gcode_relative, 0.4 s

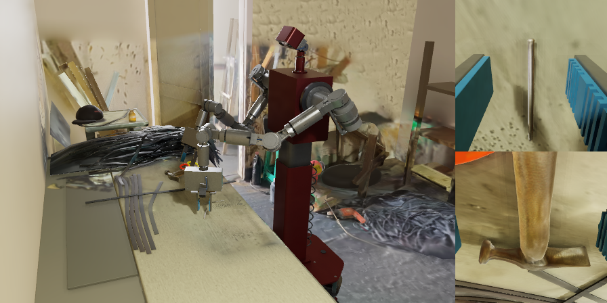R 462 -256 64, 39 15 -91, -37 93 -1, 74. L 518 215 49, 0 0 -100, 91 -41 0, 40. Camera 952 1677 842, -32 -88 -34, -94 34 0

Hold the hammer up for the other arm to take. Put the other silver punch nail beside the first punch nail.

T1 G91 G1 X8.4 Y4.1 Z-14.5 A0.0 B0.1 C0.4 S48.5
T2 G91 G1 X-3.4 Y-9.6 Z-10.4 A0.2 B0.3 C0.2 S19.5
